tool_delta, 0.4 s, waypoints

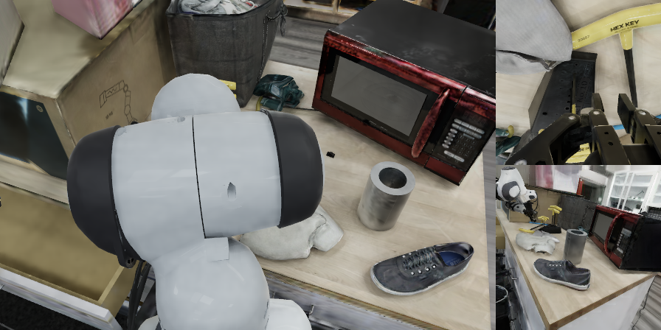R -126 757 664, -10 83 56, -99 -1 -16, 22. Camera 854, 0 76 66, 100 1 0

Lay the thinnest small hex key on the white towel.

R489471499505496502501
